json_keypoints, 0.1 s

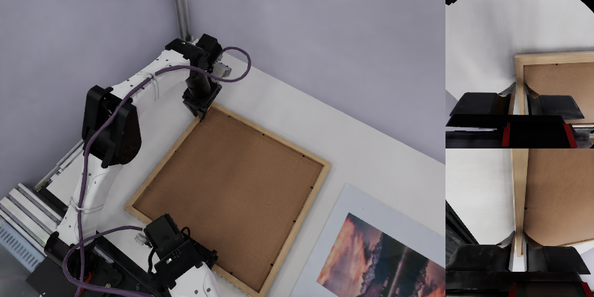R 170 62 22, 19 10 -98, 98 3 19, 17. L 504 329 27, 21 -2 -98, 0 -100 2, 20. Camera 137 -6 756, 37 26 -89, 57 -82 0
{"right": {"points": [147.5, 50.0, 139.4, 152.3, 61.9, 18.7, 188.3, 63.1, 25.8]}, "left": {"points": [479.1, 331.1, 144.8, 504.1, 308.4, 27.9, 504.1, 348.9, 27.1]}}

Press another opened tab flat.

{"right": {"points": [142.7, 41.2, 118.2, 148.8, 47.0, -1.9, 168.6, 48.0, 0.8]}, "left": {"points": [465.1, 329.7, 154.8, 495.9, 303.4, 38.8, 494.6, 355.8, 38.4]}}
